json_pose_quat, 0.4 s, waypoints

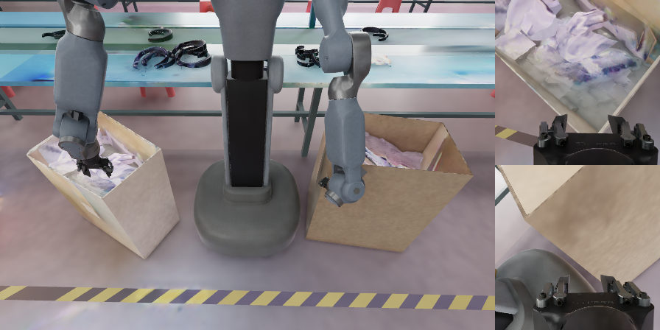R -309 -320 -242, 61 -10 -79, -62 -68 -39, 46. L -337 535 -138, 26 27 -93, 16 -96 -24, 61. Camera -964 -7 554, 71 0 -71, 1 -100 0
{"right": {"position": [-0.309, -0.320, -0.242], "rotation": [0.082, -0.862, 0.389, -0.314], "gripper": 0.046}, "left": {"position": [-0.337, 0.535, -0.138], "rotation": [0.131, -0.979, -0.065, -0.143], "gripper": 0.061}}

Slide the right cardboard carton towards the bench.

{"right": {"position": [-0.286, -0.311, -0.283], "rotation": [0.031, -0.857, 0.425, -0.291], "gripper": 0.045}, "left": {"position": [-0.373, 0.539, -0.160], "rotation": [0.146, -0.978, -0.074, -0.127], "gripper": 0.060}}
